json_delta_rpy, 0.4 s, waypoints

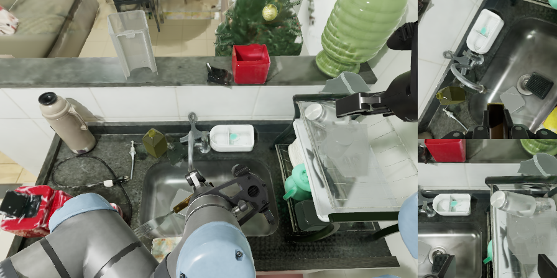R 373 -339 547, 49 -2 -87, -1 -100 2, 88. L 279 -38 392, 58 1 -81, -70 -51 -50, 18. Camera 83 -30 901, 55 -2 -84, -3 -100 1

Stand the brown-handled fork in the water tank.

{"left": {"position": {"x": -28.4, "y": 16.8, "z": 48.0}, "rotation": {"roll": -5.8, "pitch": -4.1, "yaw": 5.1}, "grip": 0.00}}
